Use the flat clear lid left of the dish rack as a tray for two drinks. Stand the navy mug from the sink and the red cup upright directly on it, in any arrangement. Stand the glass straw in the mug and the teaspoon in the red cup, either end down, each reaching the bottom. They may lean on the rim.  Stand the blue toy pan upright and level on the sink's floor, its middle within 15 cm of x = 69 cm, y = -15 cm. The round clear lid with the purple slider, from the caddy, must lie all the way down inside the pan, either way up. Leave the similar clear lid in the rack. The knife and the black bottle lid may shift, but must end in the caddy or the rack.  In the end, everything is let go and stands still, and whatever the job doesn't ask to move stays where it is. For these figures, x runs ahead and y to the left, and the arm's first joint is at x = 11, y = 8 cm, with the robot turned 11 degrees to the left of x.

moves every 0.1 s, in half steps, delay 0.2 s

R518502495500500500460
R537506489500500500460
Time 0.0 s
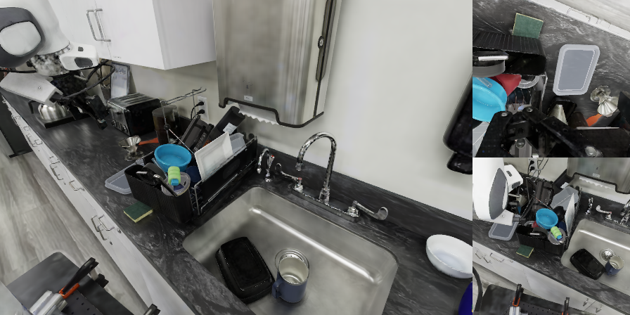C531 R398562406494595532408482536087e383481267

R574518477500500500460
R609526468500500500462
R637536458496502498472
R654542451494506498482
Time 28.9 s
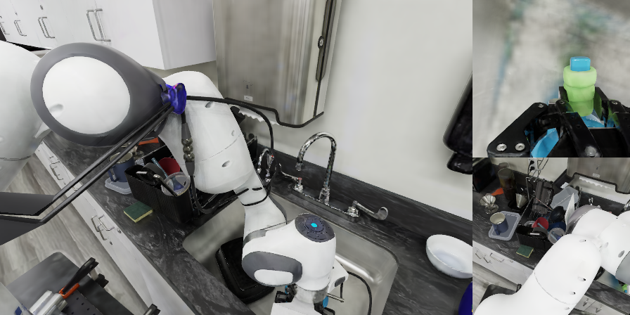C531 R539671324505600496408506538034e461519326

R518518501
R518516501
R516514503
R516514503
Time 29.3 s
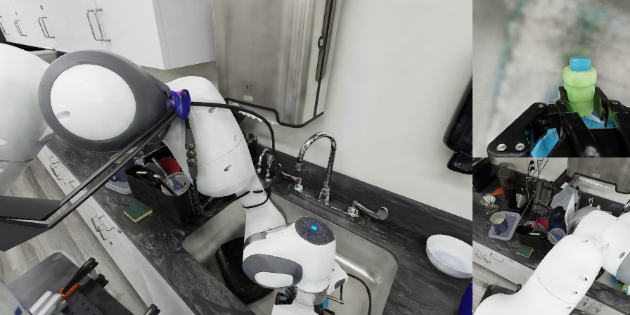C531 R540672324505600496408506538034e461521326

R512514501500498498521
R510512501500498498521
R506508498500498498521
R502502500500498500514
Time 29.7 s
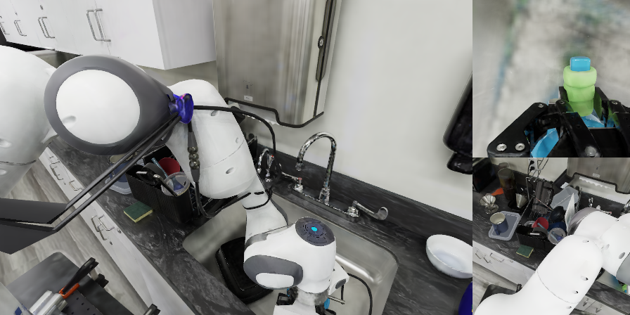C531 R541674324506600497408507538038e462522326

R498500500500500500505
hold
R496498500
R496498500
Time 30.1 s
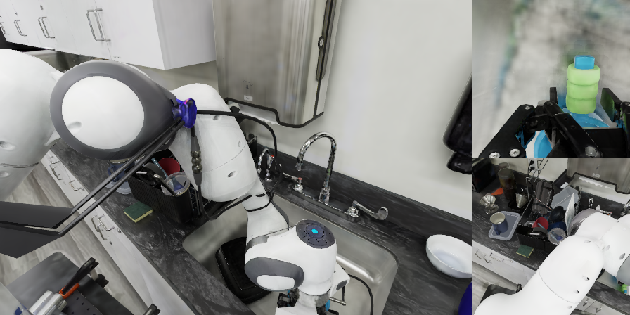C531 R542675324507600497408508537055e463523326

R496498500
R496498500
R496498500
R496498500
R496498500
R496498500
R496498500
R496498500
R496498500
R498498500
R498496500
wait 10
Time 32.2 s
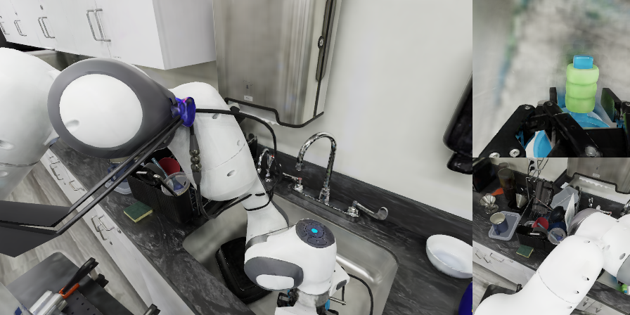C531 R542674324507600497408508538055e462522326

R500484500
R500466500
R492428503500500502532
R483396507500502502532
R453368519502506504528
R426352531504510506518
R401348541504512506509
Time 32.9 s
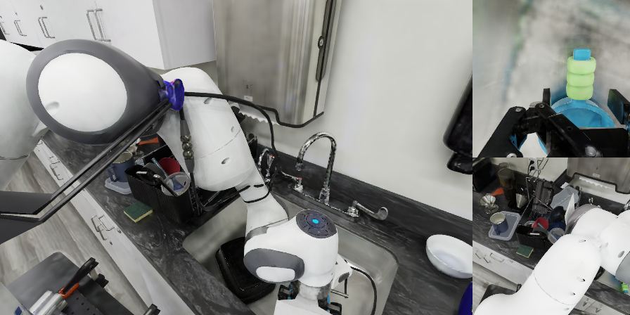C531 R543666325508600498408509539073e458516326

R388348546504514506500
R382352548506514506500
R382356548506516506500
R382358548508516507500
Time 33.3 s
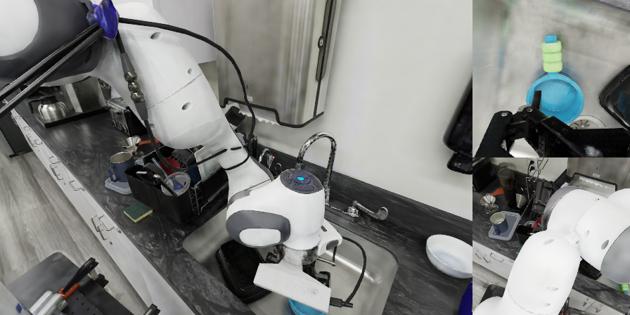C531 R533645333508600500411507545087e445500324

R384360550508518507500
R386362556508518505500
R385366560508520505500
R385372566508516505500
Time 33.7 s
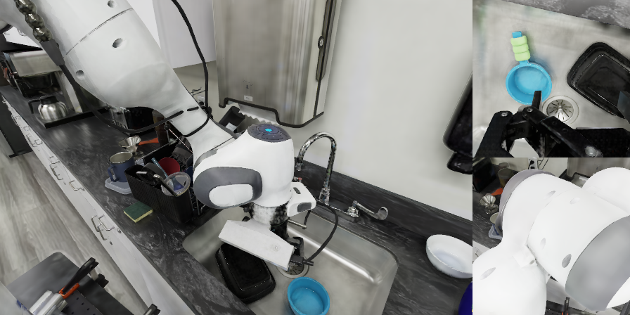C531 R518625342506600502415504553087e427486317

R385376568506514504500
R386386574506512502500
R388394582504512500500
R387414592504514500500
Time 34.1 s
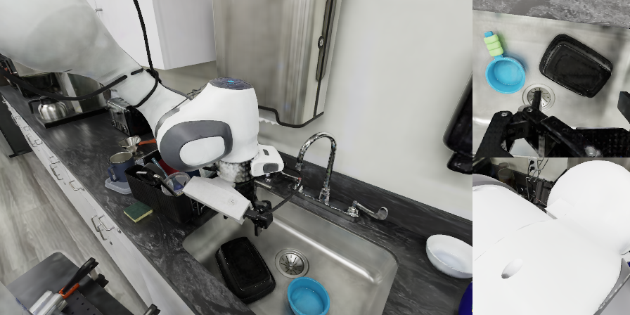C531 R501608354504600506420500559087e412478302

R389428600504514500500
R392448607502516502500
R396462611502516502500
R404476609502518502500
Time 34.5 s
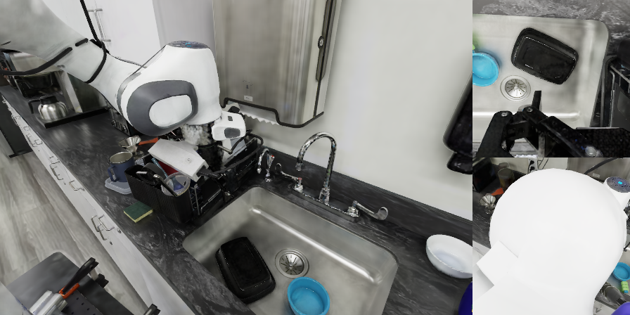C531 R483595369504599510424497564087e402476292

R410484608504520502500
R425492595504518502500
R442498584504512502500
R469506564502510500500
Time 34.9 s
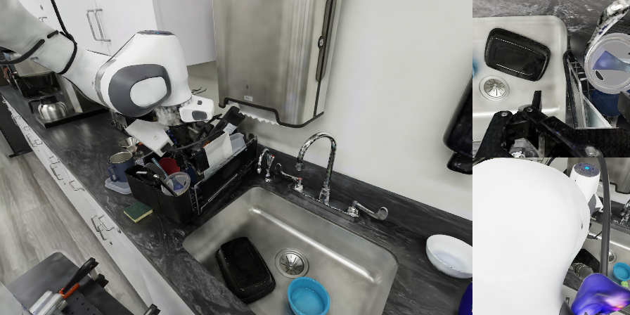C531 R467592386504599512429495570087e399476292

R488516549502508500500
R506516534
R514512527
R516506523
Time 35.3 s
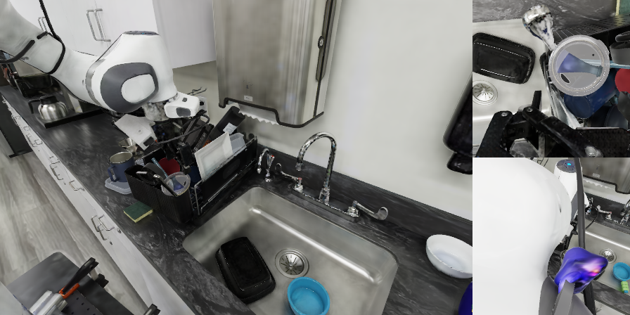C531 R458592393504599513432493573087e398476293

R517502521
R517498521
R517498521
R515500519
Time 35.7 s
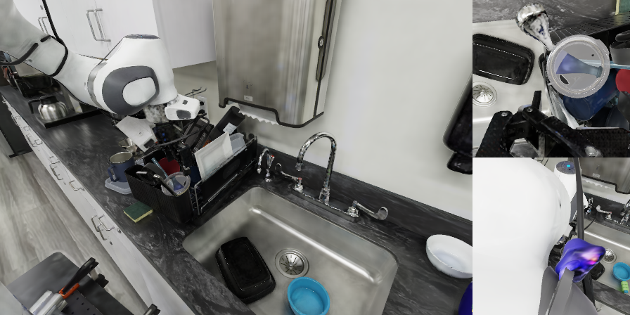C531 R458594393504599513433493573087e399476295

R511502515
R507502509
R504502504
hold
